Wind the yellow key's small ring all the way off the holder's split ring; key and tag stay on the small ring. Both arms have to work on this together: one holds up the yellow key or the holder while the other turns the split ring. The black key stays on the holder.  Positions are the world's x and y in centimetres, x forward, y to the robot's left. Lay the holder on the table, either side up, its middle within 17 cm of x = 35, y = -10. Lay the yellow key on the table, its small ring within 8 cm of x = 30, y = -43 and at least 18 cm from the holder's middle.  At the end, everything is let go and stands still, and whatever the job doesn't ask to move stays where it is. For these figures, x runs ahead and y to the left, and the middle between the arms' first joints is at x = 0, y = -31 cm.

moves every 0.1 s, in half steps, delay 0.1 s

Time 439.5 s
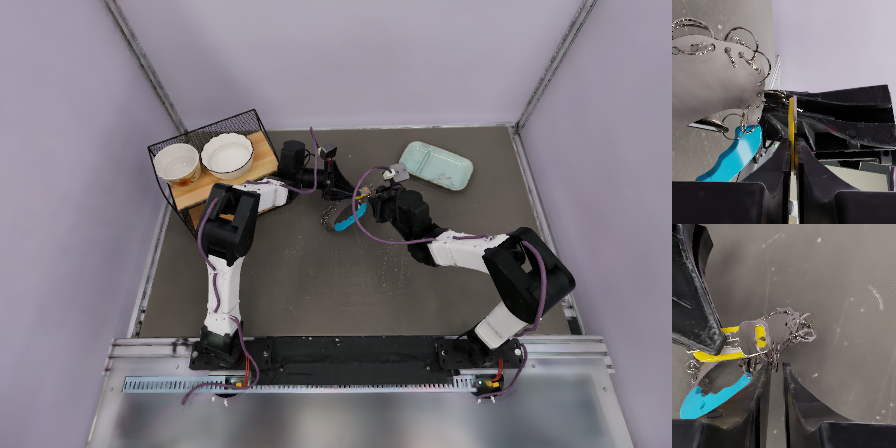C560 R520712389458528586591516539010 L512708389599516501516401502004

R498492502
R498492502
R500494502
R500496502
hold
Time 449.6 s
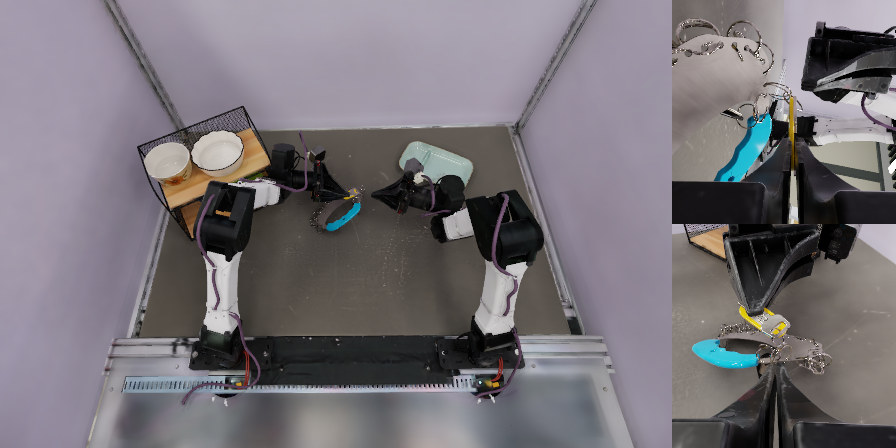C560 R521711391405496531531502595002 L504713393598518504518402506004

R496502496 L529478482506512496497
R496502496 L529480482506512496497
R496502496 L525482481504510496497
R496502498 L519490479502508498497
R498502498 L515494481500508498497
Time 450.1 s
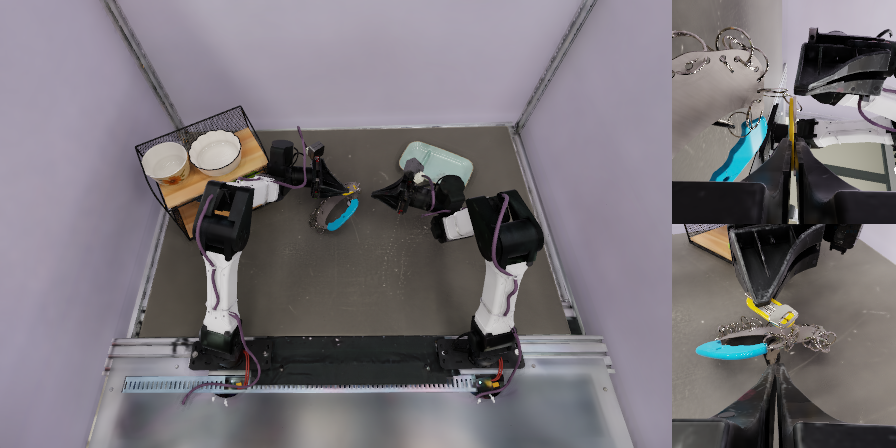C560 R521710391405496531531501595002 L505712394598517504517402503004

L507494486
L498494492
L496496496
L496496498
L496496498
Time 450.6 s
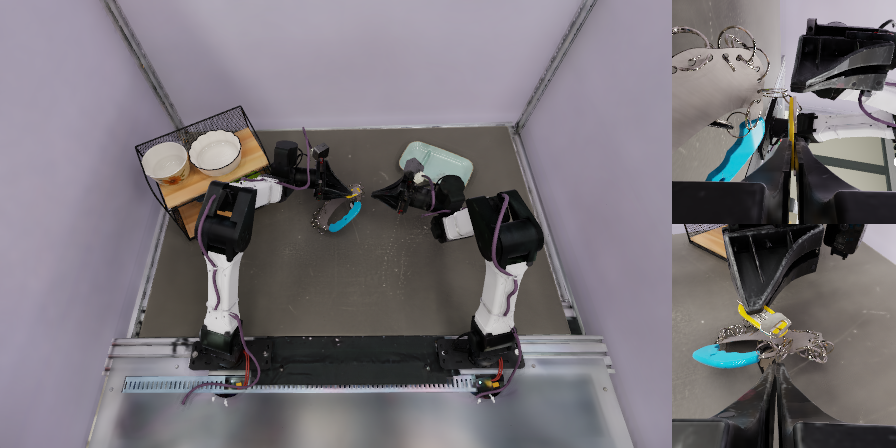C560 R521710391405496531531501595002 L507711392599517501517401503004

L498498500
hold
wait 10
R500502500500500500514 L498496494502488500497
R500502500500500498508 L497494488502478500497
R498502498496502492500 L497492486502470500497
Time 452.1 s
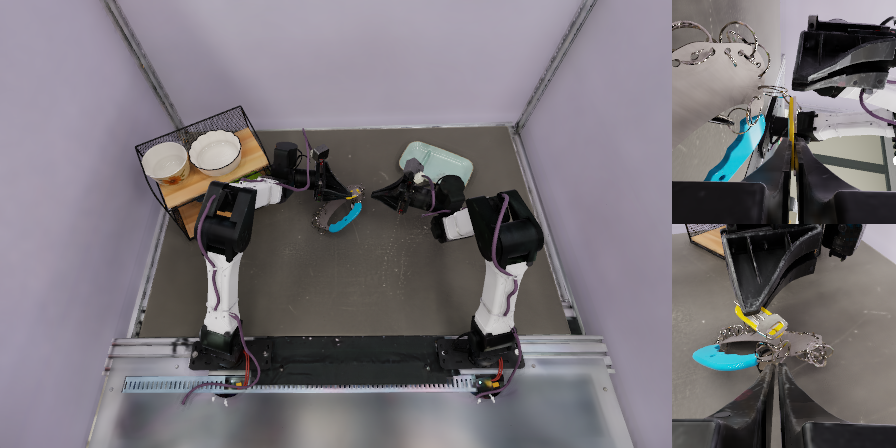C560 R521711391405496531531501595009 L506712390599517501517401504004

R496502496495506484500 L498482500504462498497
R494498496493508480500 L504480508508460498497
R494498494493510476500 L504482508506458498497
R492512494489512473500 L505484510506456498497
R494524494486514471500 L503484510506456498497
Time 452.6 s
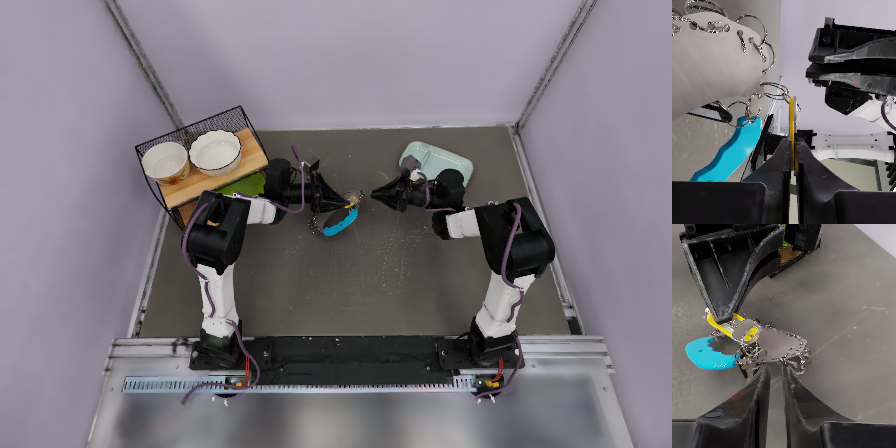C560 R520708390406504533533500595011 L505711384597518518517402508004

R494524496486514469500 L501484512506454498497
R494518498486514469500 L501482514506454498497
R494508500490514469500 L499482516506452496497
R494502502492514471500 L499482518506454496497
R498502504495512478500 L499484522506462496497
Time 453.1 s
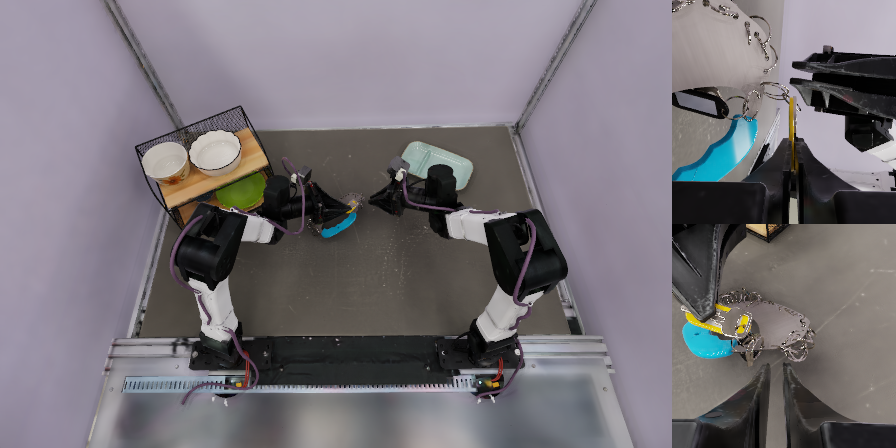C560 R518711387410522537539503592011 L505711380591520537517402511004

R498502504493512480500 L498484528506472496497
R496498504493512478500 L496484532506480496497
R492492502493512476500 L496488528506484496497
R490484499495512476500 L497488524504488496497
R494486502497510482500 L499488522504488496497
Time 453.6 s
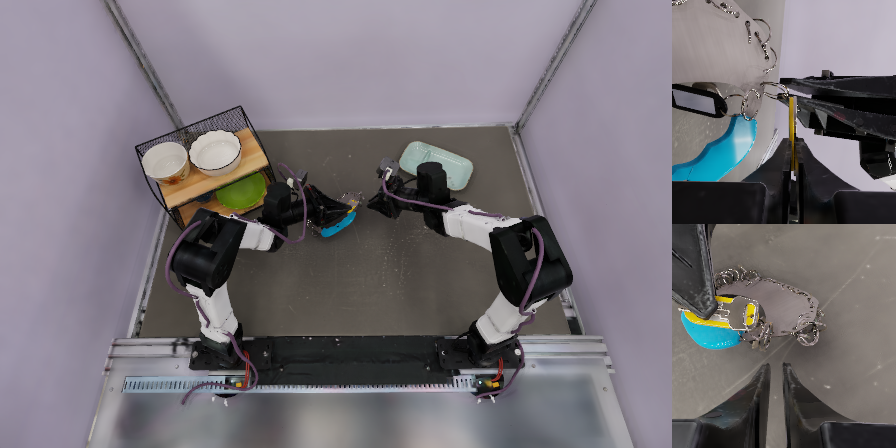C560 R517713385416537540544503590011 L505710381587520546516402511004

R500492506499508488500 L499490516504492496497
R504494508500504492500 L499494512504494496497
R501488510504502496500 L502498506
R497482512506502498500
R495478516508502500500 L502508500
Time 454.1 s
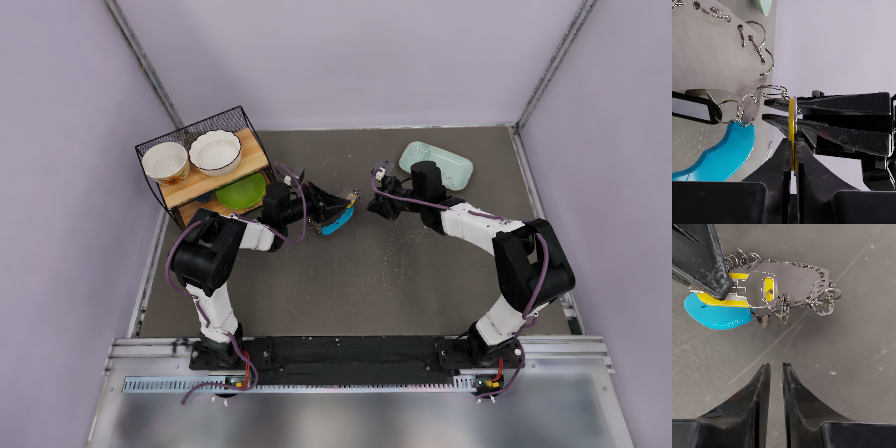C560 R517714384420544541547504588011 L504708384584516551513401509004

R495478514508500500500 L502510498
R496484508506500500500 L502512498
R496492502 L502512498
L502512498
L500510498
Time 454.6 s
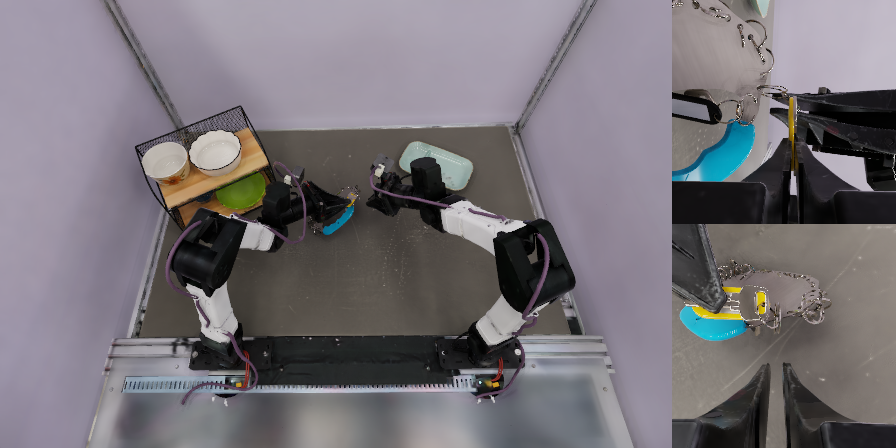C560 R517711386420543543548501588011 L505708383584516551513401509004

L500508498
L500504498
hold
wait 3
R496508504506502508500
R490516507513506517500
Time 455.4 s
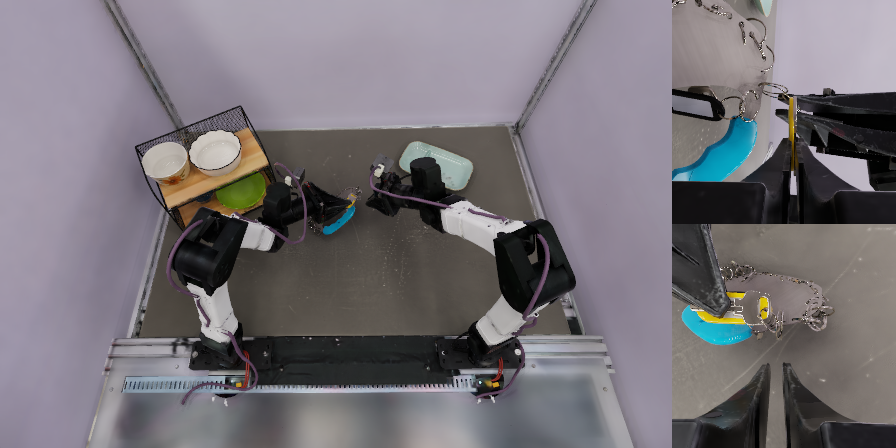C560 R517711386420543543548500588011 L505708383584516551514401509004

R483520511519508523500
R481526509517510525500
R481520513515510521500
R483518517513510519500
R485520515511508515500
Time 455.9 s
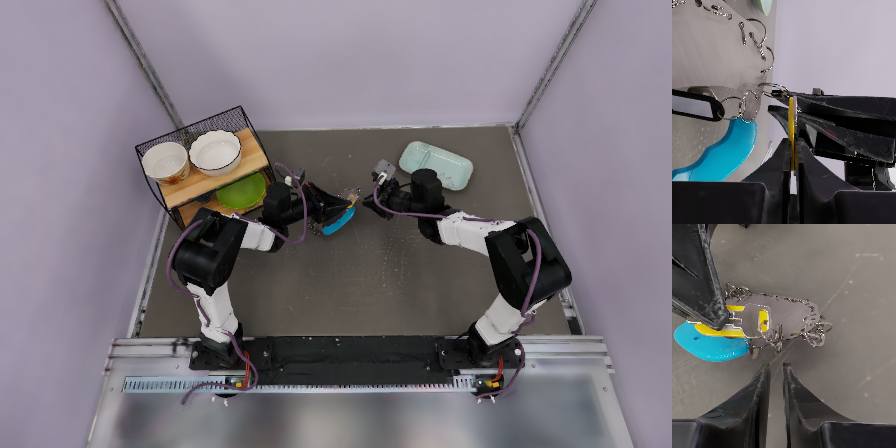C560 R514712387418529549550496586011 L505708383585516551514401509004

R489522511505506510500
R492528506500506506500
R494530504496504504500
R494532502494504504500
R494534500494502502500
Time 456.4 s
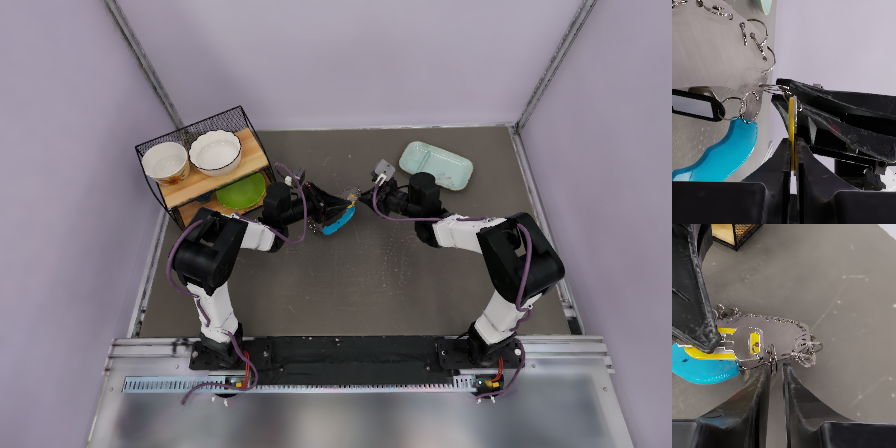C560 R512711389418522553553492585011 L505708383585516550513401509004

R496532498494502502500
R498530498494502502500
R498528498494502502500
R498528498494502502500
R498528496494500502500
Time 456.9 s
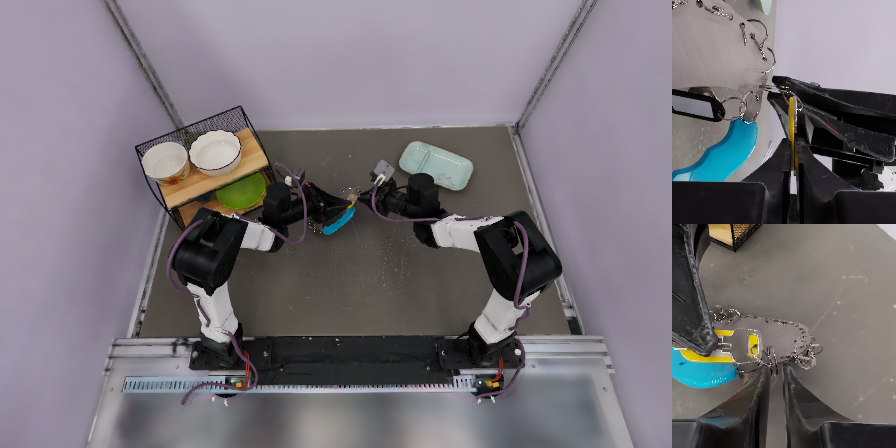C560 R511712390418522554553493584011 L505708383585516550513401509004

R500522494
R502512496
R502504498
hold
hold
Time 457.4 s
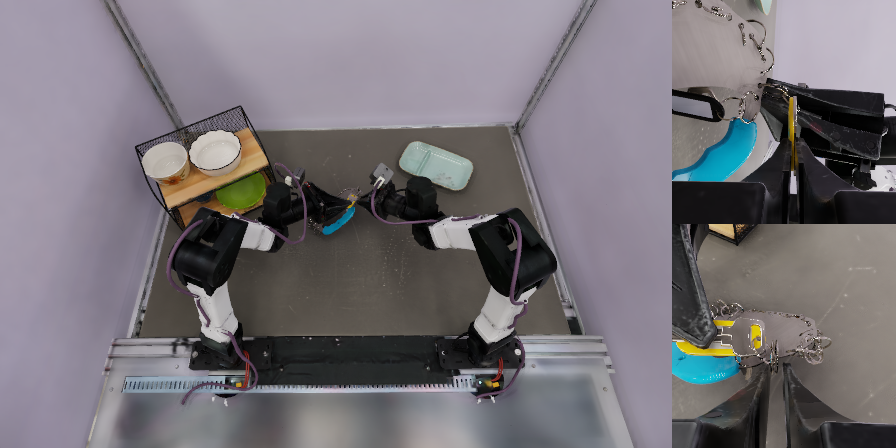C560 R511715389418522553554495584011 L505708383585516550514401509004

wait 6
R500500498498500500495
R498502496498500500495
R498502496498500500495
R500502496498500500495
hold
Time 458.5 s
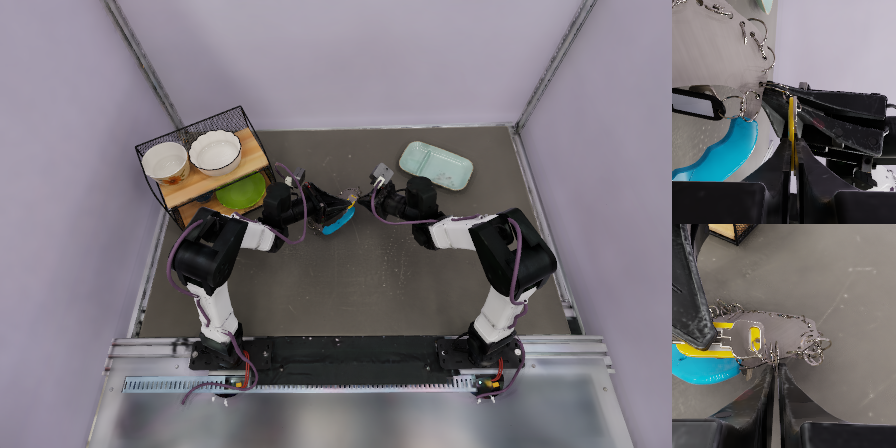C560 R511715389418522553554495584004 L505709383585517550514401510004

hold
R500502496500500500508
hold
hold
hold
L500496502
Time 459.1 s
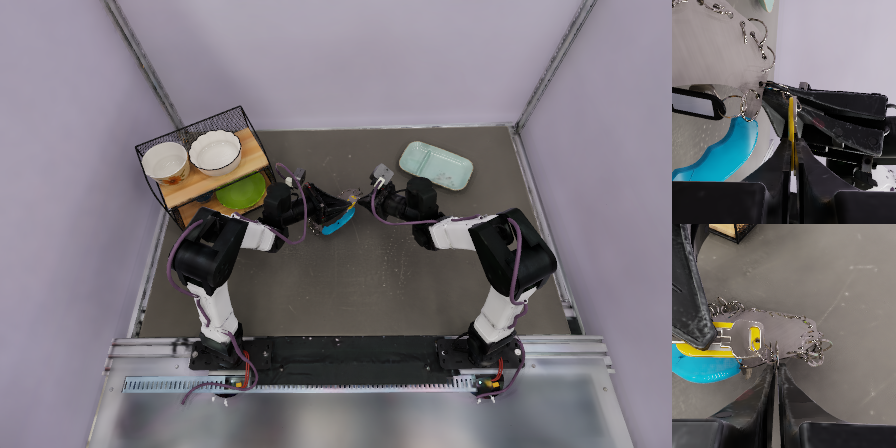C560 R511715389418523553554495584004 L505709383585517550514402510004

L500496502
L500496502
L500496502
L500496502
L500496502
L500496502
L500496502
L500496502
L500496502
L500496502
L500496502
L500496502
L500496502
L500496502
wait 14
L498496502488500503497
L498494504477500509497
L496494506463500512497
L494492504453500517497
R496498498 L490492503449500519497
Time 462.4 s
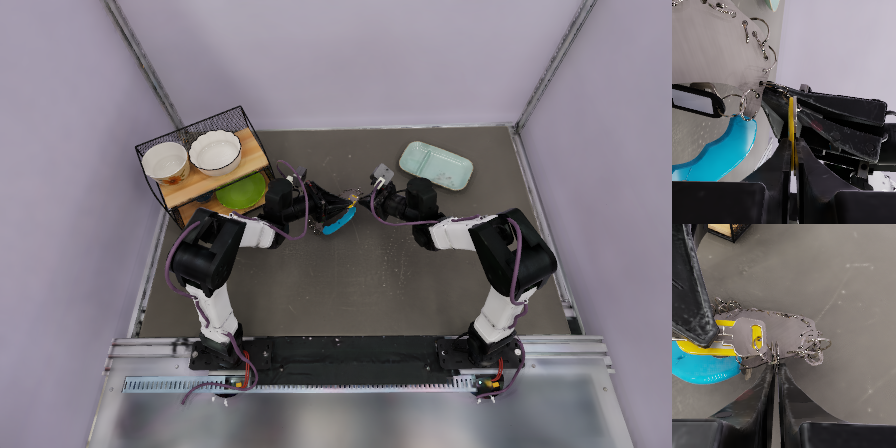C560 R512715390420523555555495583004 L506709384584525548518403519004

R496498496 L486494503445500519497
R494496496 L482498501457500514497
R494498496 L480502499469498510497
R494496496 L478502497482498507497
R496496496 L480502497486496505497
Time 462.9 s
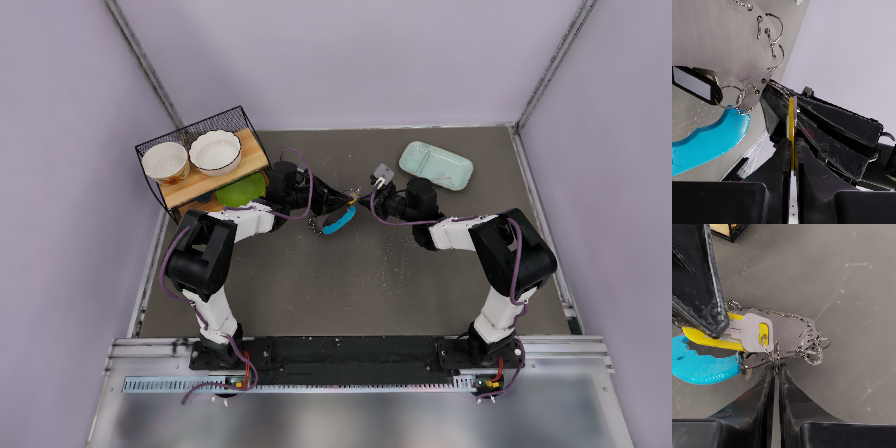C560 R512715389419523555555495583004 L506708385583538540524410536004

R496496498 L480502499490496503497
R498494500 L482500501492496504497
R498494502 L482500501492496504497
R498494502 L484500501492496504497
R500494504 L486500501494496504497
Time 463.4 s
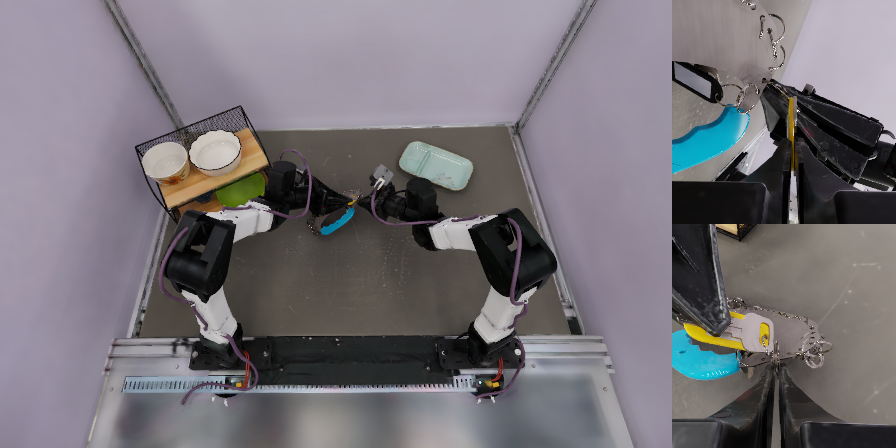C560 R511715388418523552553496585004 L505708384583540538525411538004

R504496508 L490500503496496502497
R505496510 L492502506
R507496510 L494502508
R507496510 L494502508
R507498510 L496502508
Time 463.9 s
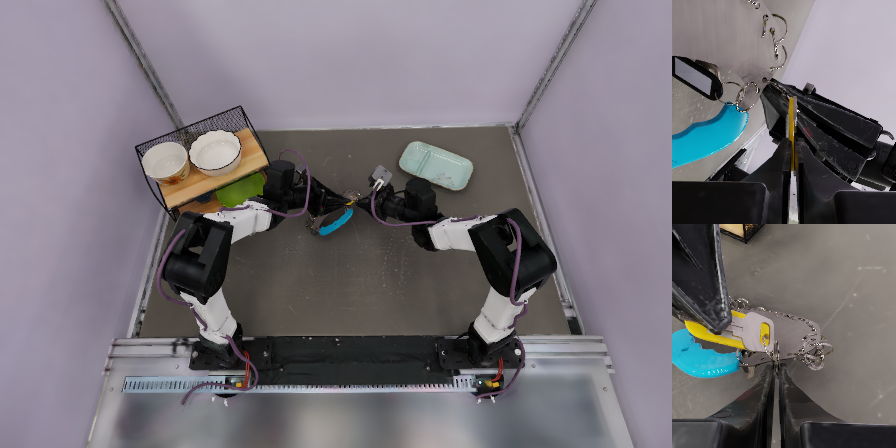C560 R510715388417523551552496585004 L504707383583541538525412540004

R506498508 L496504506
R506498508 L496504506
R504500506 L496504506
R504500506 L496504506
R504500504 L498504504
R502500504 L498504504
L500504502
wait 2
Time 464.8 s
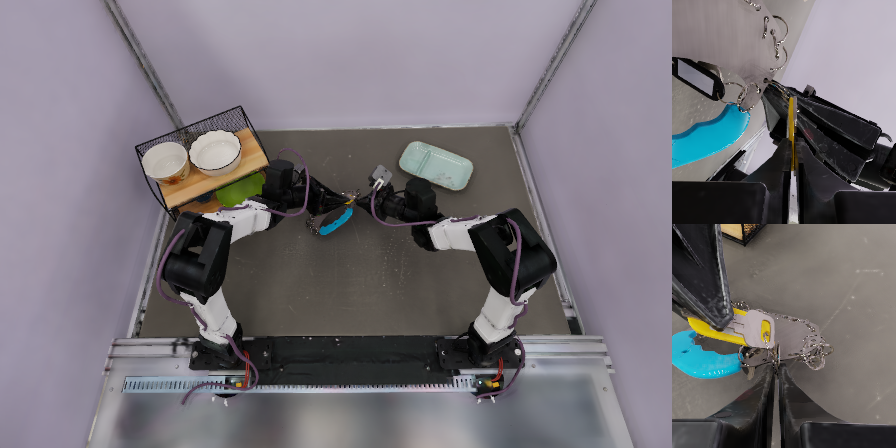C560 R510715388417522552552495585004 L504707384583541538525412541004

hold
hold
hold
hold
hold
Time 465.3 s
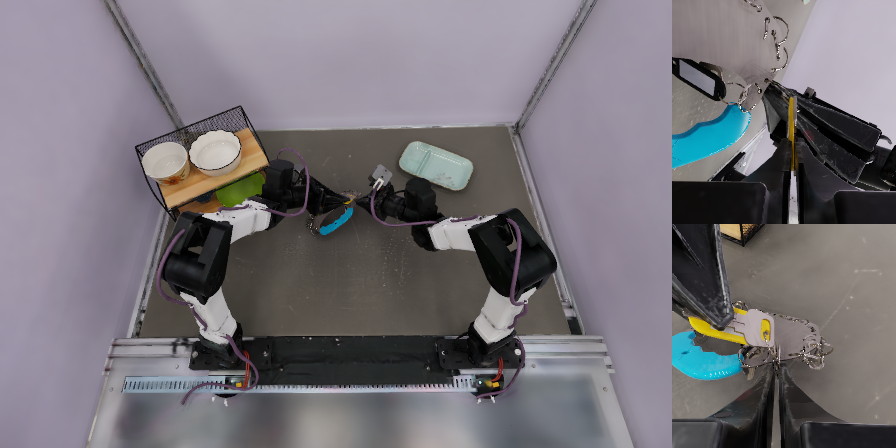C560 R510714388418522552553495585004 L503707385582541539525412541004

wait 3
L500502498
L498504500
L496506502
L494508502
L492510504
L492512504
R502504498 L492512504
R502504498 L494512504
R502504498 L494512502
R502504498 L494512502
R502504498 L494510502
R502504498 L496510502
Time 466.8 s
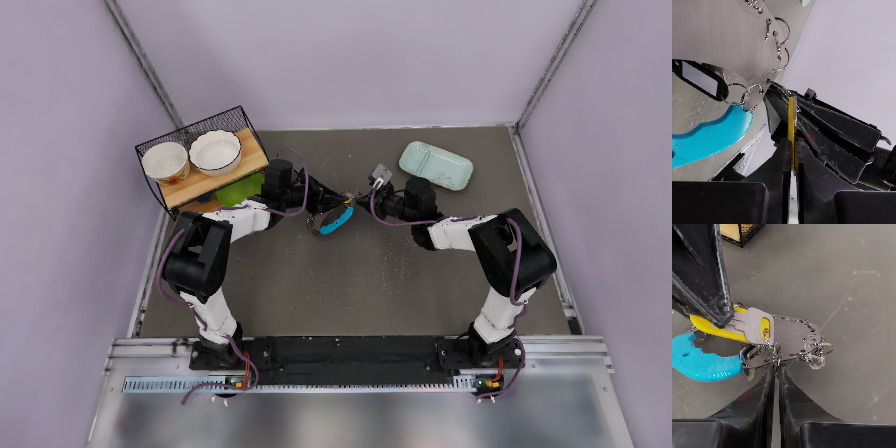C560 R510714389418522552553495585004 L503707385582541539524412541004

R502504498 L496510500
R502504498 L498508500
L498506500
L498504500
L498504498
